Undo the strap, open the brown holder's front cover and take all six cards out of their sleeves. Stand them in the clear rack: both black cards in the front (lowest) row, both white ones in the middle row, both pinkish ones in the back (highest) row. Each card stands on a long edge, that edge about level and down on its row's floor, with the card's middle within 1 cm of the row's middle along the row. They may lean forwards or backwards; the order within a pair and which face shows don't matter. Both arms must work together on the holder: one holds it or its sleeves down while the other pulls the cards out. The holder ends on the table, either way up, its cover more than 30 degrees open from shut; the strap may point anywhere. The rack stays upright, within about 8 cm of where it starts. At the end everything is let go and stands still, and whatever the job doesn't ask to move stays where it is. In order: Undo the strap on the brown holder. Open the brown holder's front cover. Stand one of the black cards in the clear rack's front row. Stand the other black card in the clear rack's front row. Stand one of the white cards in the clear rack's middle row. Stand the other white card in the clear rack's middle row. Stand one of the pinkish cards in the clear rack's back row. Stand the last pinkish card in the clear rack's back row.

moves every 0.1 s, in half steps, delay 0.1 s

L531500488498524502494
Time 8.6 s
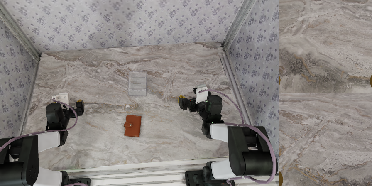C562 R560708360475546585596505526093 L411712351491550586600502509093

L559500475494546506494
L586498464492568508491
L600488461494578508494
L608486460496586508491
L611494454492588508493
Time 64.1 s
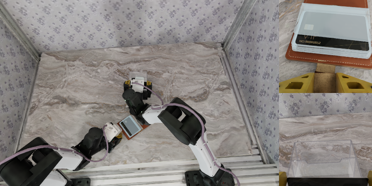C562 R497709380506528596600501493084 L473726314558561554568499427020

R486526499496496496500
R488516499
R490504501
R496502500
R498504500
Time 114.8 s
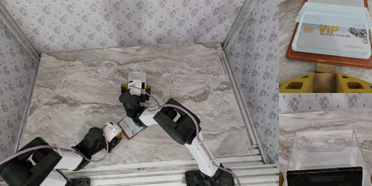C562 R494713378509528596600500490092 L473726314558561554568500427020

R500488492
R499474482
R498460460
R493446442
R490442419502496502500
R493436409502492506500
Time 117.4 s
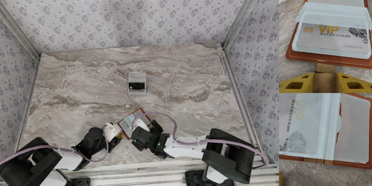C562 R501725317477581554572477566092 L473726314558561554568500427020

R506480498504504504500
R504470500509506513500
R500462502513510519500
R492454504517510525500
R479446511520512531500
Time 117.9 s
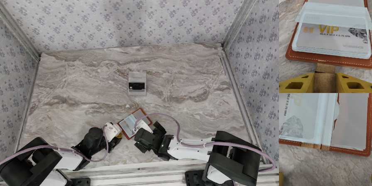C562 R506725313478582552571477566092 L473726314558561554568500427020

R473438517524514535500
R462436530522516535500
R452432542524516535500
R439430553522514535500
R431428562522514535500
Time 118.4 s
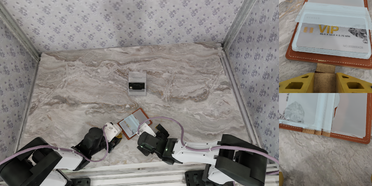C562 R508725311477582553571477566092 L473726314558561554568500427020

R422426570522514535500
R416424574522514535500
R416422576522512535500
R416422574522510535500
R425426564522510533500
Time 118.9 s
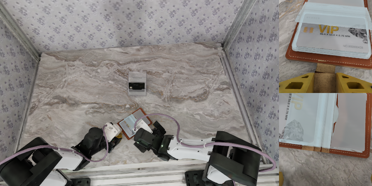C562 R504724315477581554572477565092 L473726314558561554568500427020

R433430555522510533500
R437432549520510533500
R439432549520510533500
R439432549520510533500
R441430547520510533500
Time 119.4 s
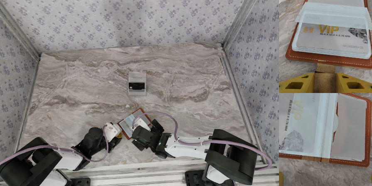C562 R501724317477581554572477565092 L473726314558561554568500427020

R448436543520510531500
R460450536519508527500
R470460528515508523500
R475468523513506519500
R479474517509504515500
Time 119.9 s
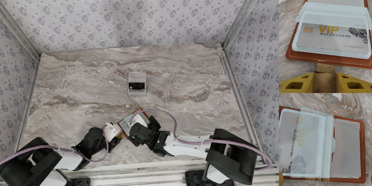C562 R497718321472575559576480562092 L473726314558561554568500427020

R483480511507502512500
R490486505504500508500
R494494502
hold
hold
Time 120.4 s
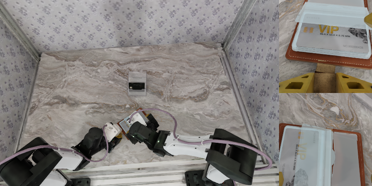C562 R494716323469572562578482560092 L473726314558561554568500427020

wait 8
R502506498
R500512498
R500516498
R498522498
R500528498
R502534496
R504542494496498494500
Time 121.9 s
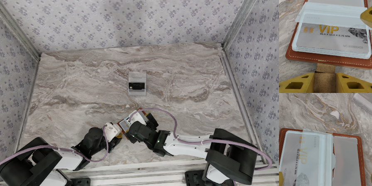C562 R493715324467570563578483560092 L473726314558561554568500427020

R506546492494498494500
R508548492494496492500
R508548492494496494500
R509544490494496494500
R509540490496496494500
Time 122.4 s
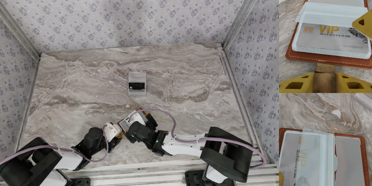C562 R493717325467570563579483560092 L473726314558561554568500427020

R514534495496496494500
R524534499496496494500
R530532502494496492500
R532526502494496492500
R526512501496494494500
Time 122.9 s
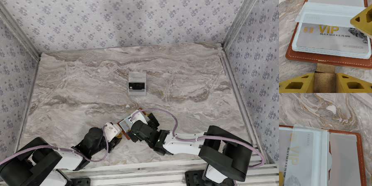C562 R496719326468571563579483559092 L473726314558561554568500427020

R526500499496494496500
R530490502498494496500
R536486506496492496500
R532504498494492492500
R527520487493492490500
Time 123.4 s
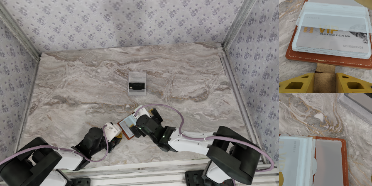C562 R500713332467568565581484557092 L473726314558561554568500427020

R517532475491490487500
R515534475491492487500
R513530477491492489500
R513528477491494489500
R511524481493494490500
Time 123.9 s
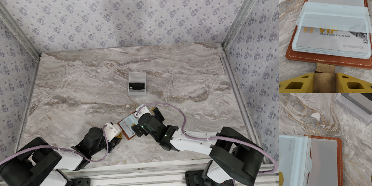C562 R501715331467570564579484559092 L473726314558561554568500427020

R507516486494496494500
R504508494
R502504496
hold
hold
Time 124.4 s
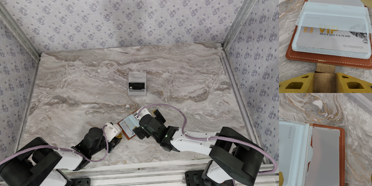C562 R502718328468573561577483561092 L473726314558561554568500427020

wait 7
R486498495
R475496487
R467496482
R461498482
R464498492504506500500
R468504498504508498500
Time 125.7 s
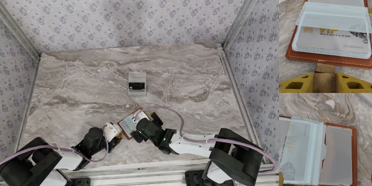C562 R498717324465573559575484564092 L473726314558561554568500427020

R478512503502508498500
R482514505502508498500
R485512509504508498500
R485512509504508500500
R485510511506506502500
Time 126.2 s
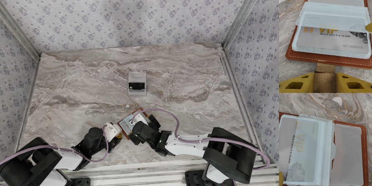C562 R497721322468574559576483563092 L473726314558561554568500427020

R483508513506506502500
R483510513506506504500
R483512513506506504500
R485508513506506504500
R485504513506506504500
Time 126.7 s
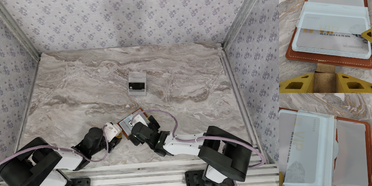C562 R496723323468575558576483563092 L473726314558561554568500427020

R487502511506506504500
R489502511506506502500
R489502511506506502500
R489502511506506502500
R489502509506504502500
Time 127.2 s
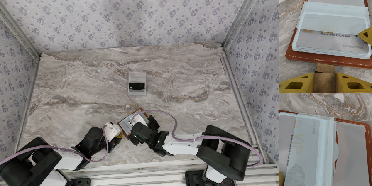C562 R496723323468574560577483562092 L473726314558561554568500427020

R494502506
hold
hold
hold
hold
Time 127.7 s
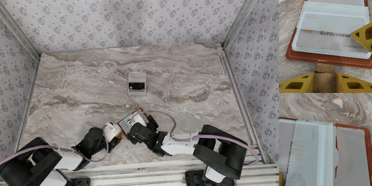C562 R494723324468572562578483560092 L473726314558561554569500427020

hold
R508502502
R514502507
R518504509
R521504511
R525498511
R527492511
R533484512
R539476514
R547470518
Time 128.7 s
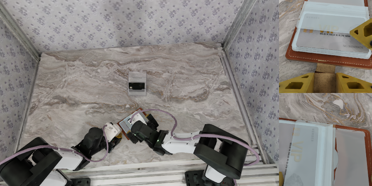C562 R495721325466572560577484562092 L473726314558561554569500427020

R555468521
R551482515498502492500
R546494508498502492500
R536506500497500490500
R532510496496500492500
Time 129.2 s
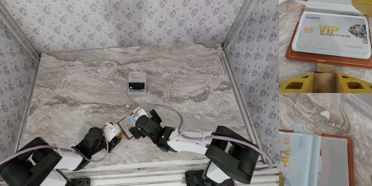C562 R497716329465570562578485561092 L473726314557561554569500427020

R532510496496500492500
R532510496496500492500
R530512496496500492500
R522516491495500490500
R519518489495498490500
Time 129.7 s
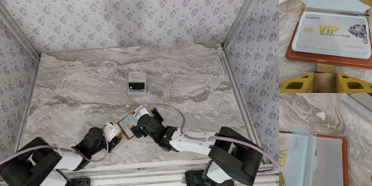C562 R499715330465569563578485560092 L473726314557561554569500427020

R515518491494500492500
R515518491494500492500
R512518493494500492500
R512516493494500492500
R512516493494500492500
R512516493496500492500
R512516493496500492500
R512516493496500492500
R512516493496500492500
R510514493496500494500
R510514493496500494500
R512514493496500494500
R512516493496500492500
R510514493496500494500
R510514493496500494500
R510514493496500494500
R528510503496500494500
R543504514496500494500
R559510523496500492500
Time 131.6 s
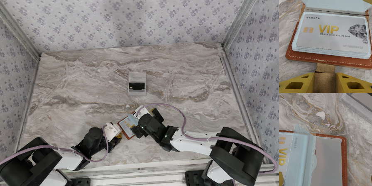C562 R501714330464569562578486561092 L473726314558561554569500427020

R567520530499500490500
R561534527499498490500
R549546523496494492500
R515532511494496500500
R464474536505504520500
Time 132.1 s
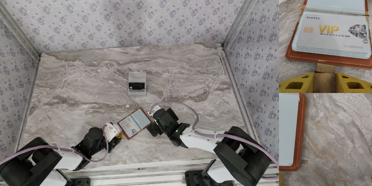C562 R520724332479580557578479558092 L473726314558561554569500427020

R500500500500500500500
R500500500
hold
hold
R496500502
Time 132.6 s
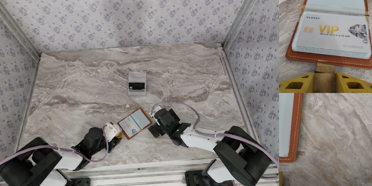C562 R522726331480581555578479559092 L473726314558561554569500427020

R496498502
R496480504508498508500
R494462504513494517500
R490444507519492523500
R473428517524490531500
R448420527522500533500
R430416534518510535500
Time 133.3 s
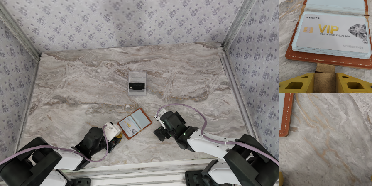C562 R529725327482582554577478560092 L473726314558561554569500427020

R414412544512526535500
R401408549508536532500
R395408557508546532500
R401418553504552530500
R410428545503556528500
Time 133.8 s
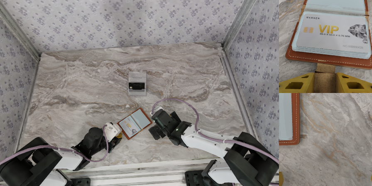C562 R523722326490587548584481551092 L473726314558561554569500427020

R410432541503558528500
R408436541503558528500
R406438539501558528500
R408444535501558526500
R408450531501558526500
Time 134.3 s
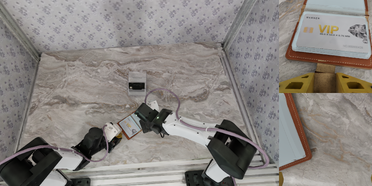C562 R517717328507592538595482525092 L473726314558561554569500427020

R413462525502558530500
R415470524504558532500
R413478519504558536500
R405482519504558540500
R399486517504558542500
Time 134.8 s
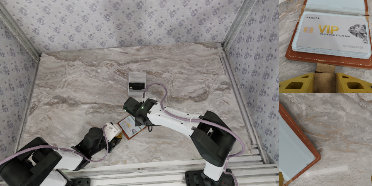C562 R513716328520595525598482492092 L473726314558561554569500427020

R397490517504558542500
R397492517504558542500
R397492515504558542500
R397494515502558542500
R395494515502558542500
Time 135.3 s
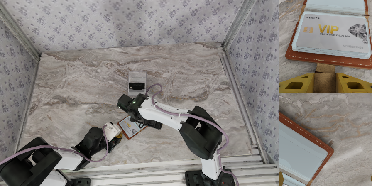C562 R508718327521597514592486465092 L473726314558561554569500427020

R395496515502558542500
R397498515500558540500
R407494517504544536500
R411494519504542536500
R413494519506540534500
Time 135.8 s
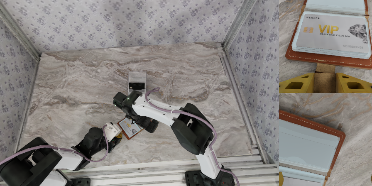C562 R503720325517598503580488441092 L473726314558561554569500427020

R411494521506540534500
R409496523506540534500
R411496523504540534500
R409496523504540534500
R413494523506534532500
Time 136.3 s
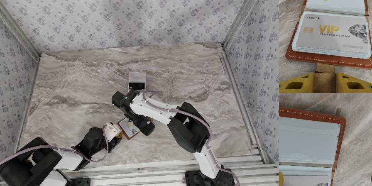C562 R500722323514599496568488427092 L473726314558561554569500427020

R421492526508526530500
R426488528511518529500
R428488530513514529500
R428488532513510529500
R428488532515510529500
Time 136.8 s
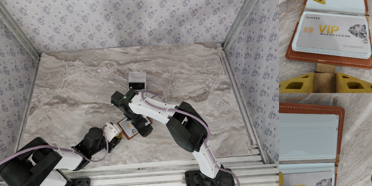C562 R498722323511599493560488421092 L473726314558561554569500427020

R434490531513508527500
R445496527513504523500
R455500526511502519500
R465502522509500515500
R475502519507500510500
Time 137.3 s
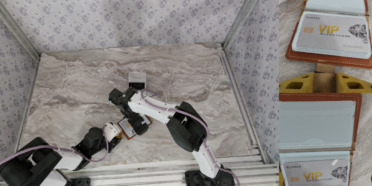C562 R492721325503600495558495418092 L473726314558561554569500427020

R483500513508498506500
R490498507506498504500
R496498504
hold
hold
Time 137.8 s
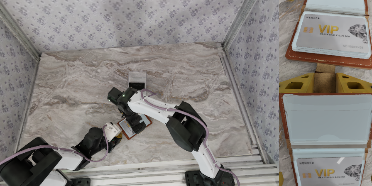C562 R489721327499600498558499418092 L473726314558561554569500427020

R504498498
R504498498
R504498498
R504498498
R504498498
R504498498
R504498498
R508508498498498498500
R514518499498496500500
R516526499
R516528501498496500500
R504518504
